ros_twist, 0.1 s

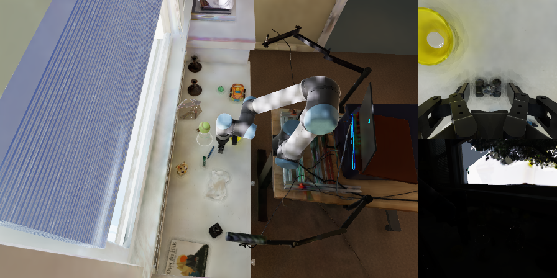R 374 60 20, 0 0 -100, 8 100 0, 55. Camera 397 728 1404, 3 -46 -89, -100 -8 0

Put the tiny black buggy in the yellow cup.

twist: {linear: {x: -0.001, y: 0.001, z: 0.022}, angular: {x: 0.00, y: 0.00, z: 0.00}}
gripper: {position: 0.014}
